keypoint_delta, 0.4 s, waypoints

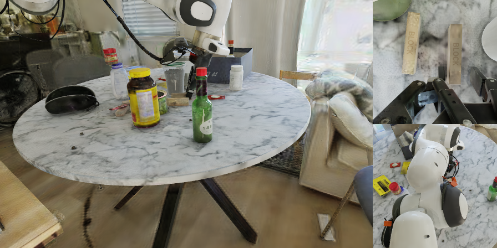R -5 258 779, -34 94 1, -2 -2 100, 40. Camera 280, -2 44 90, 100 5 0

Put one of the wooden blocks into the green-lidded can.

R500502498502499501502501492
